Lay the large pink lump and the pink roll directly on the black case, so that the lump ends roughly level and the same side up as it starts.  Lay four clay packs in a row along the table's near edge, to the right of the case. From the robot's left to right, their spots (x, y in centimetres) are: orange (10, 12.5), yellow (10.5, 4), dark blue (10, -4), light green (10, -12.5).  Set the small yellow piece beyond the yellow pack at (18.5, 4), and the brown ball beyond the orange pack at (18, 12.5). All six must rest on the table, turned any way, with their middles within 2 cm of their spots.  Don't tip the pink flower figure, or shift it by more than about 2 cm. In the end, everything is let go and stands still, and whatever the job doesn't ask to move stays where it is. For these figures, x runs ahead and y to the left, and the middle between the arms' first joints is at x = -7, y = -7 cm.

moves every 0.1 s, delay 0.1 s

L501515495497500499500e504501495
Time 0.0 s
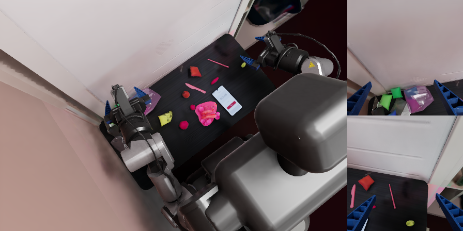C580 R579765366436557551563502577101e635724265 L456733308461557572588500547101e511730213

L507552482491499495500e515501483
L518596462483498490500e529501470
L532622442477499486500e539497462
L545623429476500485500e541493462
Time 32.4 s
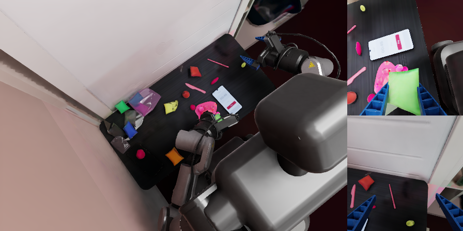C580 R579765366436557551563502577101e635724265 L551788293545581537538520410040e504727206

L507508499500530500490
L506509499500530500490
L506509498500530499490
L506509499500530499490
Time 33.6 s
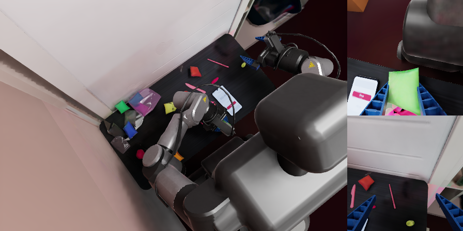C580 R579765366436557551563502577101e635724265 L558799289556579475438520424040e495718249

L501503500500508500490
L502501500500505500490
Le498494508
Le497494506
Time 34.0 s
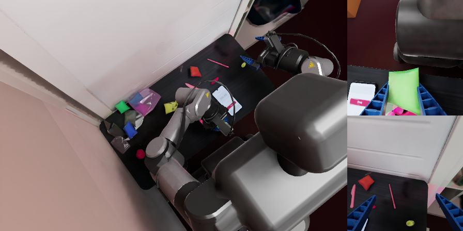C580 R579765366436557551563502577101e635724265 L559799288554579471432520429040e497716254

L497501501
hold
hold
hold
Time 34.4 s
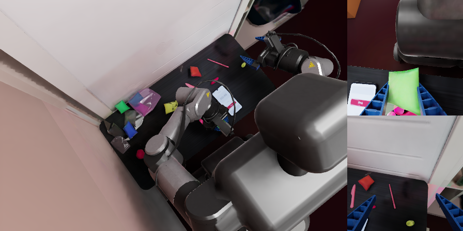C580 R579765366436557551563502577101e635724265 L558799289553579471432520430040e497715255

hold
L499506501
L499513502
L501515501
L502515500
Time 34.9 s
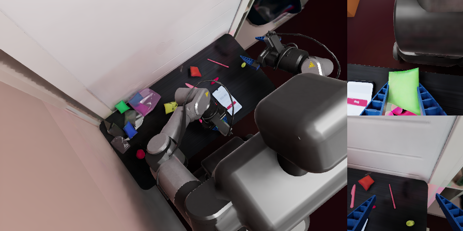C580 R579765366436557551563502577101e635724265 L557804289553580471432520430040e498715256

L502512499e507498507
L502509499e504497507
L500504500
L501501500
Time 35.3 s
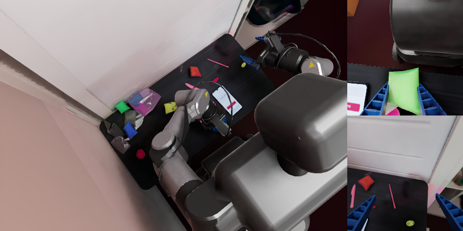C580 R579765366436557551563502577101e635724265 L557808289553579471432520429040e501715258

L502499501
L502499501
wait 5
L500500500500500500516
L500500500500500500516
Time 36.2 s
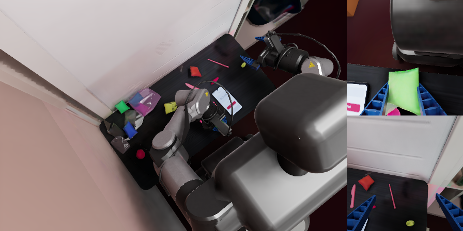C580 R579765366436557551563502577101e635724265 L558807289553579471432520429042e500714258

L499489501500499499514
L498478502500497499500
L496470511499491499500
L495467519498485498500
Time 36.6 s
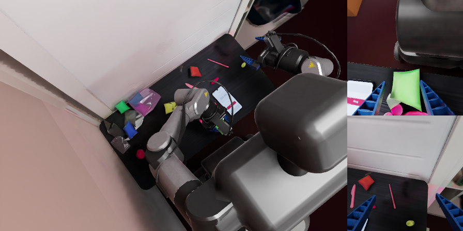C580 R579765366436557551563502577101e635724265 L557800291556578474437520425056e495713256

L495476529498476497500
L495487536497470496500e486498490
L495493537496468495500e491501490
L493495538496468496500
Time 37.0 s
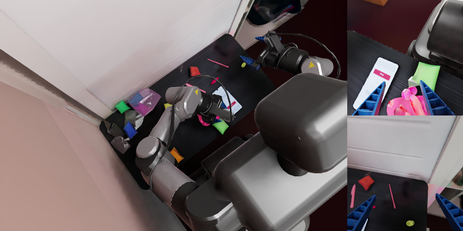C580 R579765366436557551563502577101e635724265 L556793305567574495473518405056e489712253

L494498537496468496500
L495500536496468496500
L495502532496468495500
L495504529497469495500
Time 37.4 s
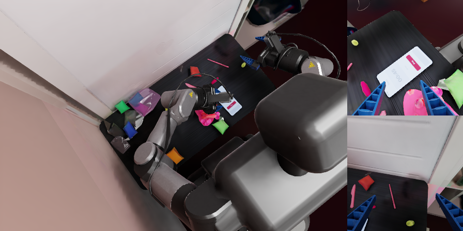C580 R579765366436557551563502577101e635724265 L554792321566571524522512403056e489714249

L495507527496469496500
L496507527496469496500
L498507526497471496500
L499508525497472496500e523516492
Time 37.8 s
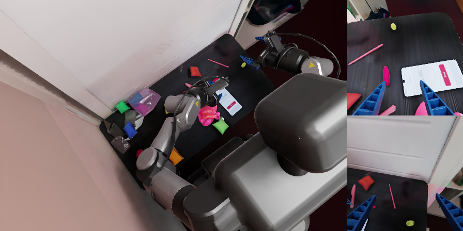C580 R579765366436557551563502577101e635724265 L551796333553570548565504424056e493718245

L499507522497476496500e526515494
L499506518498480497500
L498504512499487498500
L499503507499492498500
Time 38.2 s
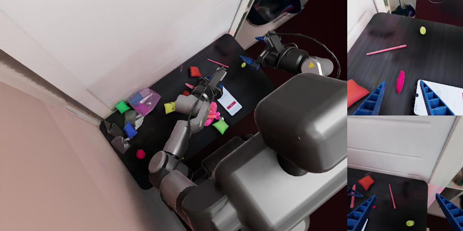C580 R579765366436557551563502577101e635724265 L550798341540569560583499445056e500723243

L497502503499495499500
hold
hold
hold
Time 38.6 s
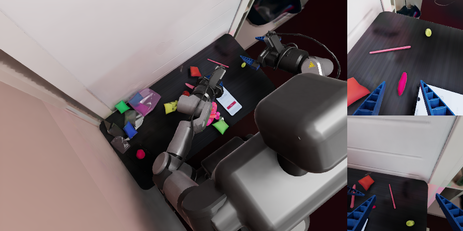C580 R579765366436557551563502577101e635724265 L550798342538569561586498448056e503724243

hold
L501509502498500502479
L502518505496500504479
L502522505496501504488
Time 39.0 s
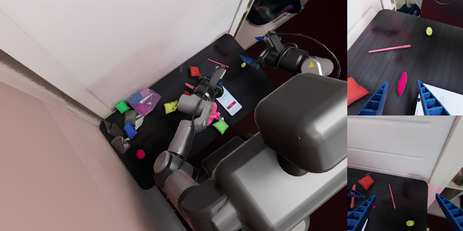C580 R579765366436557551563502577101e635724265 L550802343536572559586499449037e505723245

L502523505497501503500
L500518503
L500512502e501493513
L499506501e497494508
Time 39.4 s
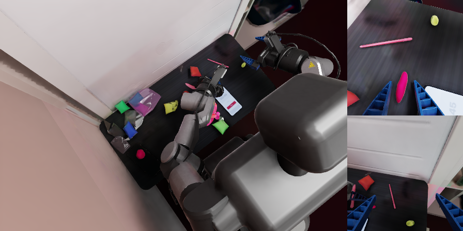C580 R579765366436557551563502577101e635724265 L552809344536574557586498449036e509722251

L497503500
L497501500
L497501500
L497501500
L497501500
L498501500
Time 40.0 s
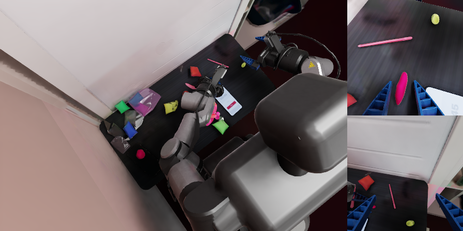C580 R579765366436557551563502577101e635724265 L551810344535574557585499448036e509721253

hold
hold
hold
L500500500500500500465
L500500500500500500465
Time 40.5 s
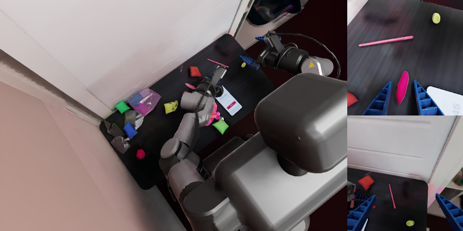C580 R579765366436557551563502577101e635724265 L551810344535575557585499448021e509721253

L500500500500500500479
L500500500500500500486
L500500500500500500486
L500500500500500500486
L500492499502499498490
L499485499504498497490
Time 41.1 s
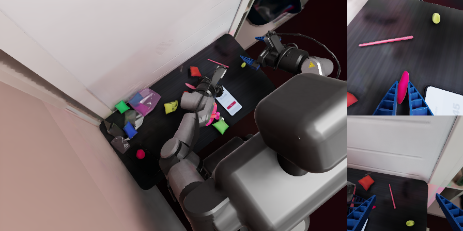C580 R579765366436557551563502577101e635724265 L551808345535573558586499448015e507721250

L498475496508497495490
L497467494511497493490
L484474477509491495490
L472483463507486498490
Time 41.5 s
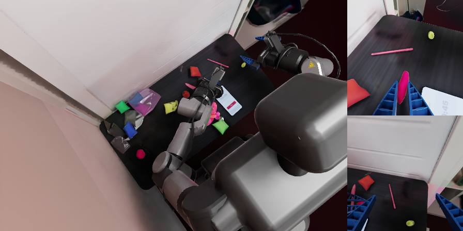C580 R579765366436557551563502577101e635724265 L547797341535563570589501454015e504725235

L465495450504483500490
L462500447503482500490
L461502445503482500490
L459502445503482501490
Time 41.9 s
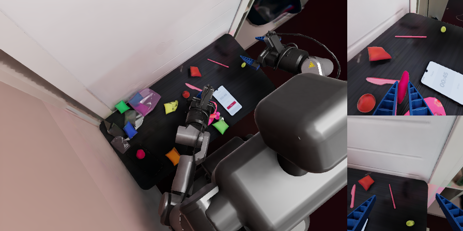C580 R579765366436557551563502577101e635724265 L532795321517558580597504477015e510729206

L460502444502482501490
L460503444502483501490
L460503445501483500490
L459503445499482499490e534479464
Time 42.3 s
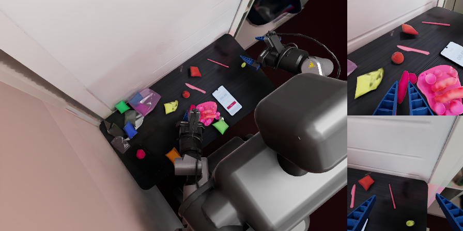C580 R579765366436557551563502577101e635724265 L515796299496555584600506501015e522723185

L459501445497482498490e533479470
L459501445496481496490
L459501446495481497490
L460501445494482497490
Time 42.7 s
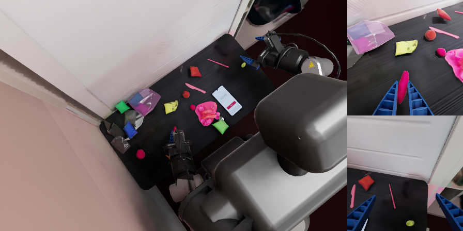C580 R579765366436557551563502577101e635724265 L498796277477560577596503526015e532715174

L463501449495483497490
L464500452495484498490
L468501457496486498490
L472500462496487498490
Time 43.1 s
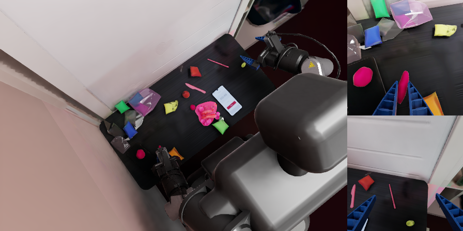C580 R579765366436557551563502577101e635724265 L484797258463566566588502547015e537710169

L478507469496490497490
L482513476496491496490
L489519484496495496490
L494519493497497496490
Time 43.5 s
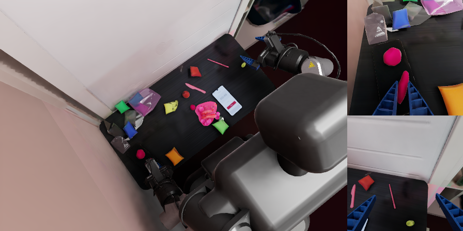C580 R579765366436557551563502577101e635724265 L477802248459571557582501557015e538709169

L497515497497499496490
L497510499498499497490
L498505500
hold
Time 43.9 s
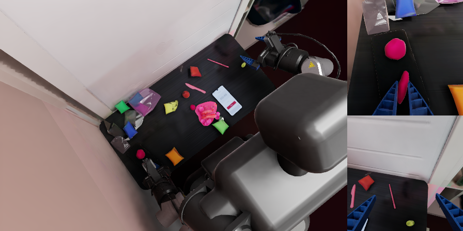C580 R579765366436557551563502577101e635724265 L476806247462574555581499558015e536711170

hold
hold
L499500499500499500539
L499499499500500500539
L500492499500500500530
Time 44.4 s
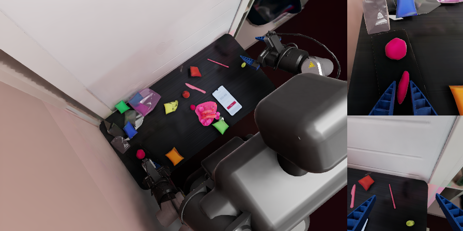C580 R579765366436557551563502577101e635724265 L476806247461574554581499559042e536711170

L501485500500500500511
L500477500
L500473500
L499483499
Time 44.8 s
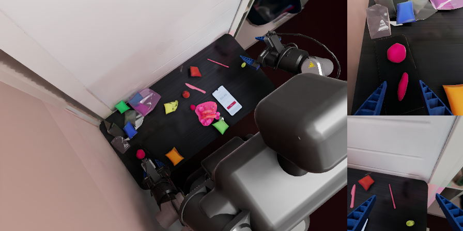C580 R579765366436557551563502577101e635724265 L476798247462575554581499559053e537709169

L499494499
hold
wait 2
L498500502e500502502
L491503508499500500500e496510508
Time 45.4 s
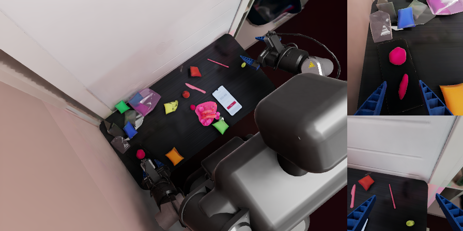C580 R579765366436557551563502577101e635724265 L476797247462575554581499558053e538709169

L483505518497500500500e491520517
L476505527496499499500e486527526
L472503534496498498500e482531534
L470500539496498498500e480532541
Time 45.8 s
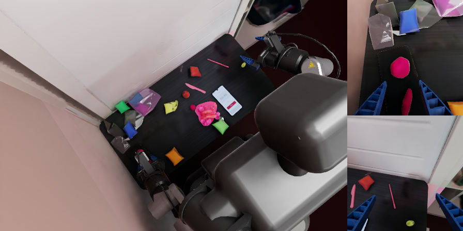C580 R579765366436557551563502577101e635724265 L468800256463579549580501560053e533717178

L471496541495497497500e479530546
L475493542495496496500e478526549
L480489542497496495500e480521549
L486487538497496494500e482515546
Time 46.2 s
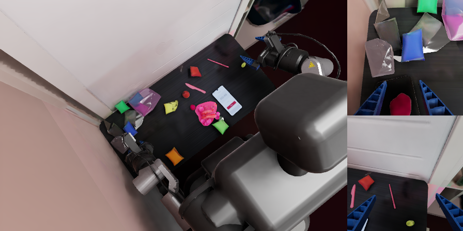C580 R579765366436557551563502577101e635724265 L458798271466585540577501563053e525728196

L490486532497496495500e485510541
L495488526498497496500e490506532
L499492516e495503519
L500497507e498501507
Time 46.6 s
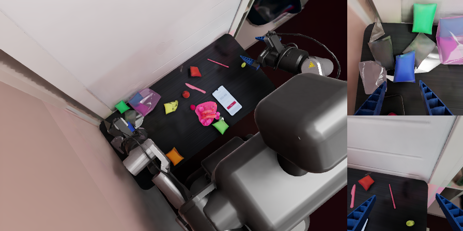C580 R579765366436557551563502577101e635724265 L456794281469588535575499567053e520731209

hold
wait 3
L499511503498501498500
L497521504496502497500
L496526504496502498500e476498500
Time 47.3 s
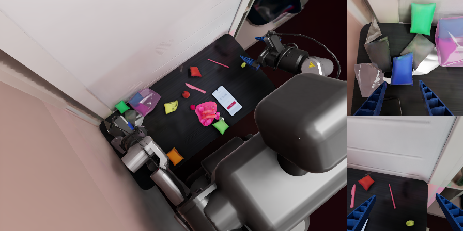C580 R579765366436557551563502577101e635724265 L455798282472590533575499566053e517731211

L496527503497501498500e474497498
L498522501498502499500
L499514501
L500507500e490498496
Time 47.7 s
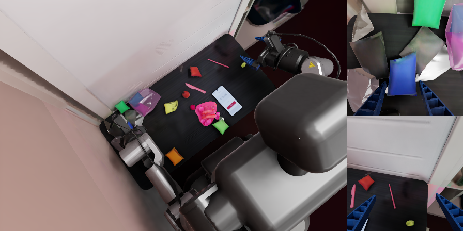C580 R579765366436557551563502577101e635724265 L454807282474591531576500565053e511730211

L500502500e491498495
hold
hold
hold
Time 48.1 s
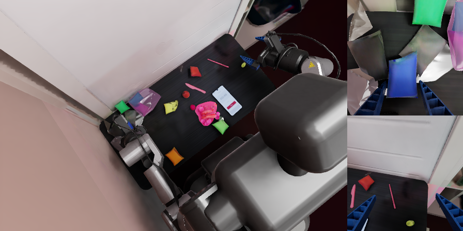C580 R579765366436557551563502577101e635724265 L454807282474591531576500565053e509730210

L500500500500500500460
L500500500500500500460
L500500500500500500461
L500500500500500500465
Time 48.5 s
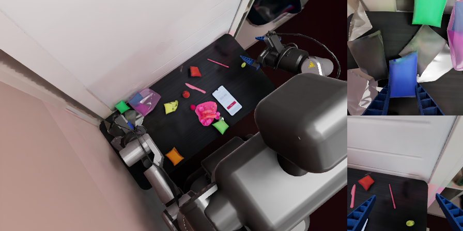C580 R579765366436557551563502577101e635724265 L454807282474591531576499565036e510730210

L500500500500500500465
L500500500500500500465
L500493500502501502490
L501485501504501504490
L508476499509503506490
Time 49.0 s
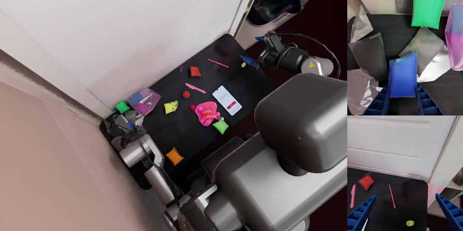C580 R579765366436557551563502577101e635724265 L454804283471590534577500564036e511729206

L514471499512505508490e509491455
L536482494508510506490e510487452
L554493493504516505490
L566500493504517503490
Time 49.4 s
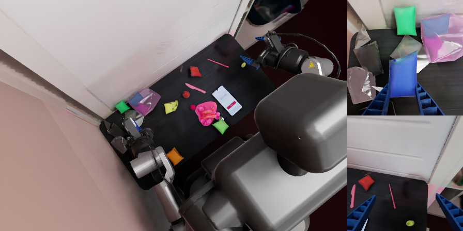C580 R579765366436557551563502577101e635724265 L467796283470581550585500552036e517726192

L567501492504516503490
L569503491502517502490
L569502492501519502490
L565502493497524501490
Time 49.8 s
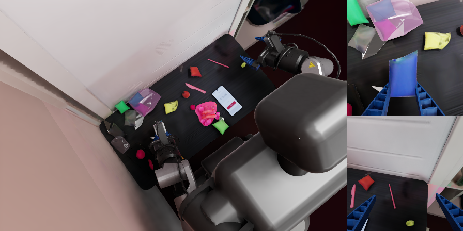C580 R579765366436557551563502577101e635724265 L494796280480577560596502529036e525721181

L564502493492529501490e495495492
L558500495492529502490e496500500
L555499498493526501490
L548500498493524501490
